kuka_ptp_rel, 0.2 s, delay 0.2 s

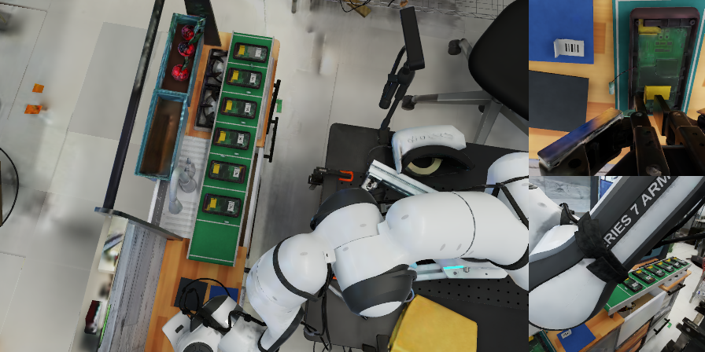R joints 17 69 17 -78 -44 151 53, 620 381 47, 18 2 -98, -13 99 0, 15. Camera 455 201 1291, 5 -24 -97, -98 -19 0

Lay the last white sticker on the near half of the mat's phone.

PTP_REL {A1 -1.85, A2 -2.22, A3 -1.48, A4 -5.04, A5 -1.19, A6 3.07, A7 1.62}
GRIP(14.8)
